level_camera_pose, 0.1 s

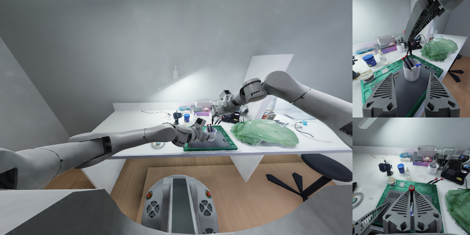R 273 354 636, -14 74 66, 98 1 20, 7. L 214 450 556, 57 50 65, 75 0 -66, 117. Base. Camera 577, 0 50 87, 100 0 0
R568588409486574566598501520007 L554613389557550565575500434117 B500500500

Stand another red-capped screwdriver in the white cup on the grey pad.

R569594407485574566598500521000 L554612389557550565575500434118
